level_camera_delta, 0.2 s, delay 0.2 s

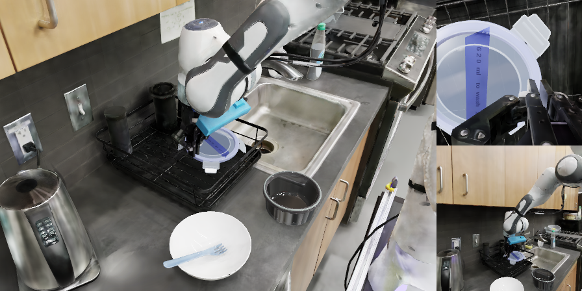R -63 595 768, -8 99 8, -71 0 -70, 10. Camera 726, 0 60 80, 100 0 0

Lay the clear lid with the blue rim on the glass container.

R547412477503516510490
